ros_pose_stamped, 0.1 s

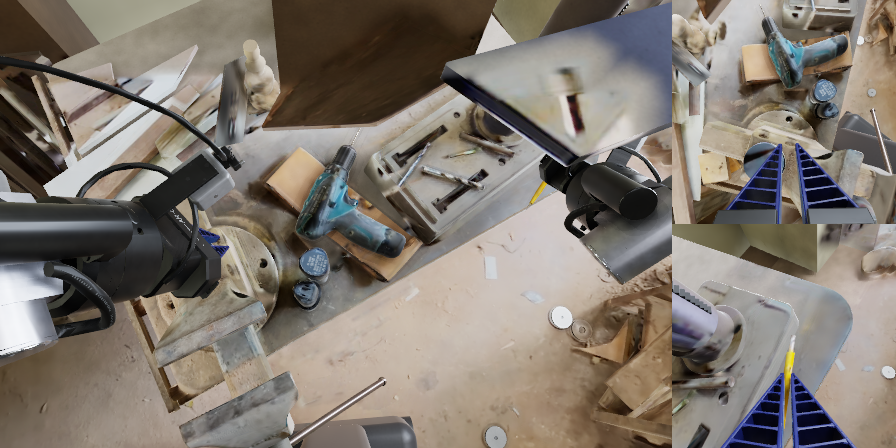R 499 -443 68, 64 -20 -74, -51 -84 -21, 9. L 369 92 226, 27 -33 -91, -77 -64 0, 17. Camera 237 -43 729, 28 -2 -96, -8 -100 0
right_pose: {position: {x: 0.4987, y: -0.4430, z: 0.0682}, orientation: {x: -0.889, y: 0.285, z: -0.358, w: 0.001}}
right_gripper: {position: 0.0086}
left_pose: {position: {x: 0.3687, y: 0.0924, z: 0.2264}, orientation: {x: 0.883, y: -0.417, z: 0.198, w: 0.092}}
left_gripper: {position: 0.0167}

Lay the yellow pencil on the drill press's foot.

right_pose: {position: {x: 0.5028, y: -0.4428, z: 0.0692}, orientation: {x: -0.882, y: 0.297, z: -0.365, w: 0.002}}
right_gripper: {position: 0.0000}
left_pose: {position: {x: 0.3688, y: 0.0922, z: 0.2264}, orientation: {x: 0.882, y: -0.417, z: 0.198, w: 0.092}}
left_gripper: {position: 0.0156}
